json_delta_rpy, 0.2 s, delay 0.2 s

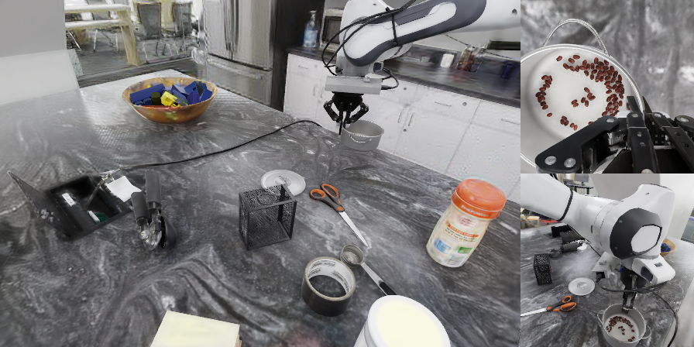R 592 -227 88, -6 0 -100, 96 27 -6, 4. Camera 385 581 473, 42 -70 -58, -84 -54 4

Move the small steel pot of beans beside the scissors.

{"arm": {"position": {"x": -11.7, "y": 18.4, "z": 2.1}, "rotation": {"roll": -0.2, "pitch": -0.2, "yaw": -2.0}, "grip": 0.00}}
